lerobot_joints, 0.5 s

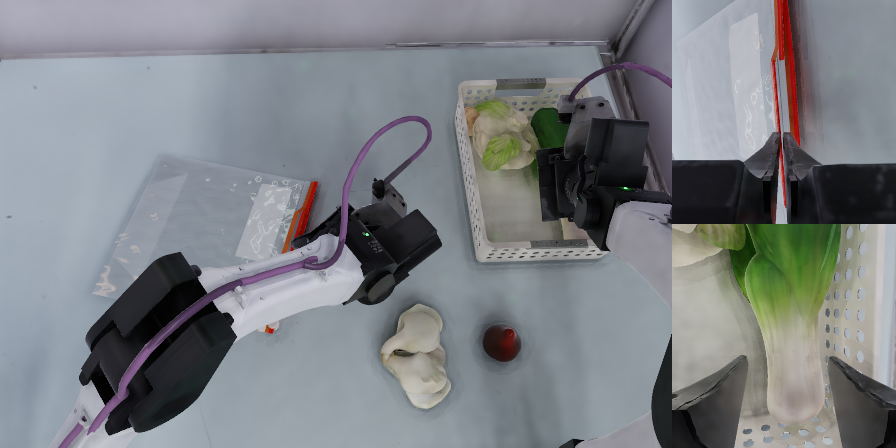R joints -8 96 54 -6 7 -14, 400 -392 71, 66 -22 -72, -4 -97 25, 60. L joints -56 135 100 -44 -53 -11, 358 10 36, 73 35 -59, -30 -62 -73, 2. Camera -8 -25 809, 45 -2 -89, -4 -100 0
{"right_j1.pos": -7.9, "right_j2.pos": 95.5, "right_j3.pos": 54.2, "right_j4.pos": -6.1, "right_j5.pos": 6.9, "right_j6.pos": -13.8, "right_grip.pos": 71, "left_j1.pos": -56.1, "left_j2.pos": 135.1, "left_j3.pos": 100.2, "left_j4.pos": -43.7, "left_j5.pos": -53.1, "left_j6.pos": -10.6, "left_grip.pos": 2}

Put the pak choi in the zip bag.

{"right_j1.pos": -6.5, "right_j2.pos": 101.4, "right_j3.pos": 52.0, "right_j4.pos": 3.3, "right_j5.pos": 9.4, "right_j6.pos": -5.4, "right_grip.pos": 71, "left_j1.pos": -56.1, "left_j2.pos": 135.1, "left_j3.pos": 100.2, "left_j4.pos": -43.6, "left_j5.pos": -53.1, "left_j6.pos": -10.6, "left_grip.pos": 0}
